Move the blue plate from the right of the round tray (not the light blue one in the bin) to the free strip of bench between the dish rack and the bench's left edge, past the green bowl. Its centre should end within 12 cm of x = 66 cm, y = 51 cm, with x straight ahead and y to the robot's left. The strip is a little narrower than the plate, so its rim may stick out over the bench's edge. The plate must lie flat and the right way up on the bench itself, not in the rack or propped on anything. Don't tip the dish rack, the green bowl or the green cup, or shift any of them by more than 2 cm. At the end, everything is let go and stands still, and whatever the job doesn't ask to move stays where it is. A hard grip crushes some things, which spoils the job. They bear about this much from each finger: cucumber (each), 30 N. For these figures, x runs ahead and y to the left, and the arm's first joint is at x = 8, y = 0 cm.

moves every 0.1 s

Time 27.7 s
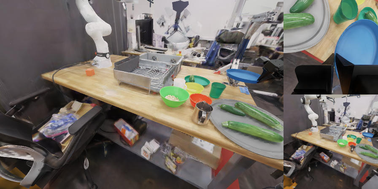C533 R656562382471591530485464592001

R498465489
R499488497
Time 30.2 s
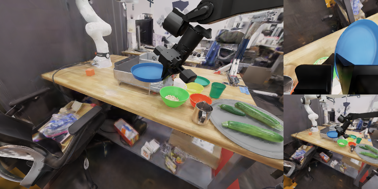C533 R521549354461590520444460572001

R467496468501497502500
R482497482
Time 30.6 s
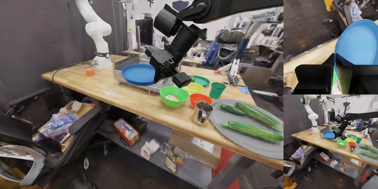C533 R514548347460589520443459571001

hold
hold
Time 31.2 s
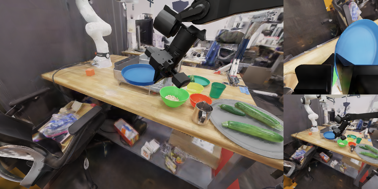C533 R513551348460589520443458571001

R479562519
R477584521498502500500
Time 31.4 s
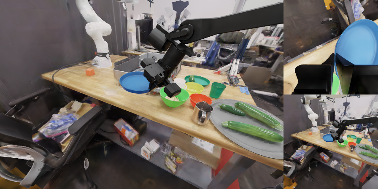C533 R509565352460590520444459572001

R480590520
R486580514499502501500
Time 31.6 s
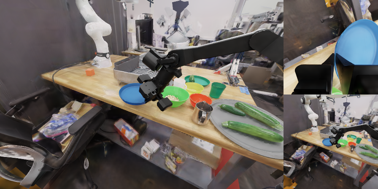C533 R506583356461590519445460573001

R493553507
R497522503
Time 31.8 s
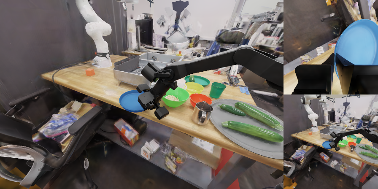C533 R505592357461590519446460574001

R499502501
R499497501
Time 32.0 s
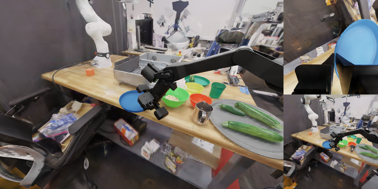C533 R504592357460590520446460574001

hold
hold
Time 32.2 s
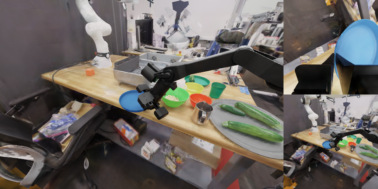C533 R504592357460590520446460574001

R500502499
R500504499
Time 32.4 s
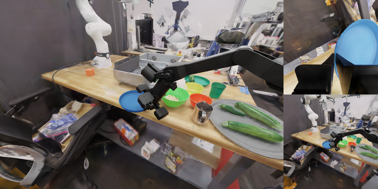C533 R504593357460590520446460574001

R500504500
R500504500
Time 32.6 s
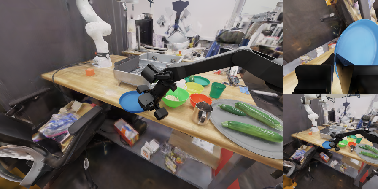C533 R504593357460590520446460574001

R500505500
R500504500
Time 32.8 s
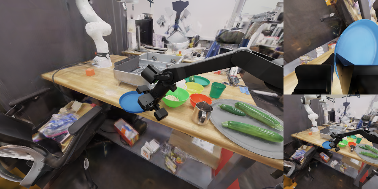C533 R504594357460590520446460574001

R500505500
R500505500
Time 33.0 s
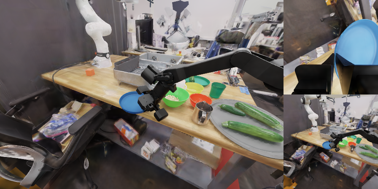C533 R504595357460589520446460574001

R500504500
R501506500
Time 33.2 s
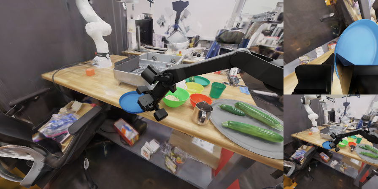C533 R504595357459589520446459574001

R500500500
R500500500
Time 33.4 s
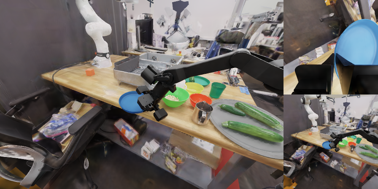C533 R504595357460589520446459574001

hold
hold
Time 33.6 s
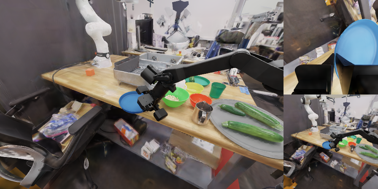C533 R504595357460589520446459574001

R500501500500500501514
R500501500500500500513
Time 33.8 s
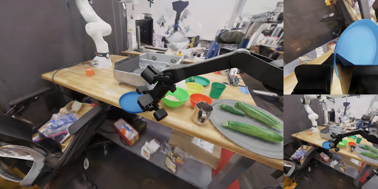C533 R504595357459589520446459574008

R501502500500500500511
hold
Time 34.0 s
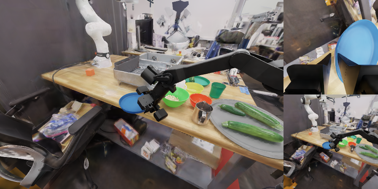C533 R504595357459589520446459574013

hold
hold
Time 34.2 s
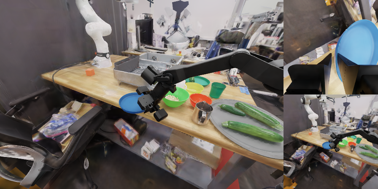C533 R504595357459589520446459574012

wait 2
R503490497500500500510
R506478495500500500510
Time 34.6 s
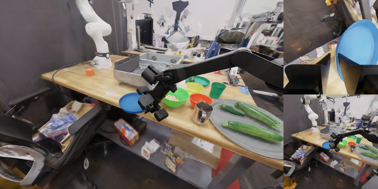C533 R504595357460589519446460574017

R512463491500500500535
R516453488500500500529
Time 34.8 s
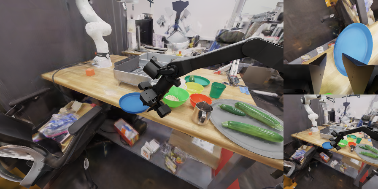C533 R507585355460589519446460574044

R522452483501500500540
R525453480500500500532
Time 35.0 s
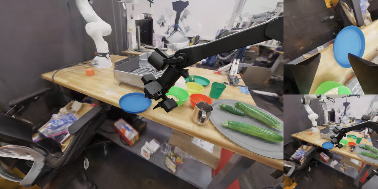C533 R511575351459589520446459574073

R516472487500500500523
R505490496
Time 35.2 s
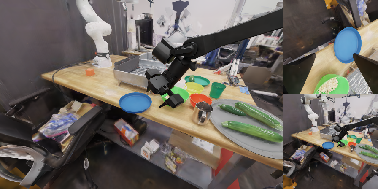C533 R514570349459589520446459574087

hold
hold
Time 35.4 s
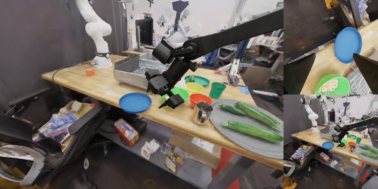C533 R514570349459589520446459574087

hold
hold
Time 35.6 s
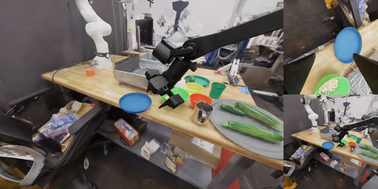C533 R514571349459589520446459574087

hold
hold
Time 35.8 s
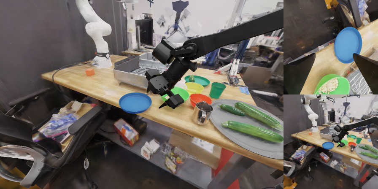C533 R514571349459589520446459574087

hold
hold
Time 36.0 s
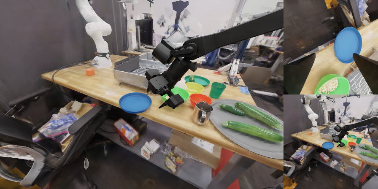C533 R514571349459589520446459574087

hold
hold
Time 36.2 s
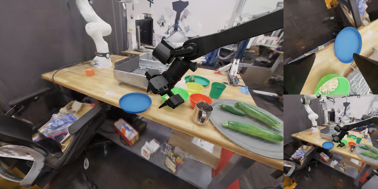C533 R514571349459589520446459574087

hold
hold
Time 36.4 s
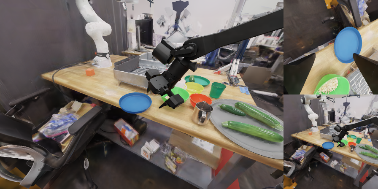C533 R514571349459589520446459574087

done
